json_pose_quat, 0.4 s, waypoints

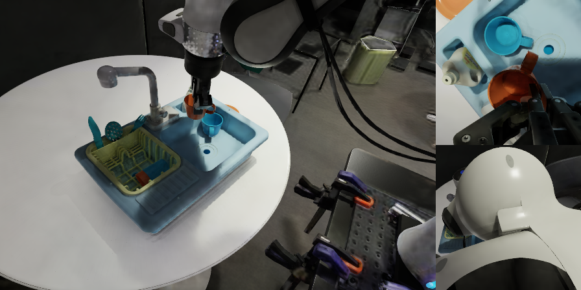R 575 2 166, 10 -11 -99, -66 74 -15, 3. Camera 319 436 547, 29 -65 -70, -86 -49 10
{"arm": {"position": [0.575, 0.002, 0.166], "rotation": [0.029, -0.357, 0.931, -0.069], "gripper": 0.003}}

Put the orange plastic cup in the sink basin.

{"arm": {"position": [0.573, 0.017, 0.108], "rotation": [0.025, -0.318, 0.945, -0.075], "gripper": 0.000}}
